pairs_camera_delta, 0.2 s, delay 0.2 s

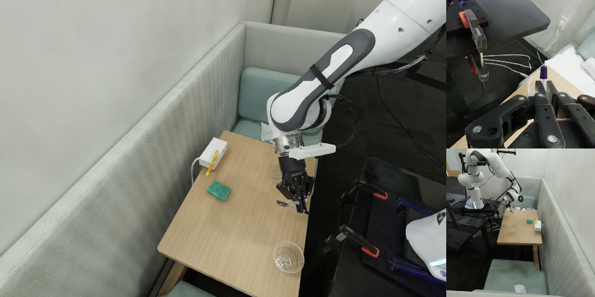R 233 176 640, 19 98 -8, -91 14 -39, 8. Camera 787, 5 -66 -75

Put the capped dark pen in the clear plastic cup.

position x=-20 y=+82 z=-94 rotation rx=-6.7 ry=+21.9 rz=+9.9 grip=-8
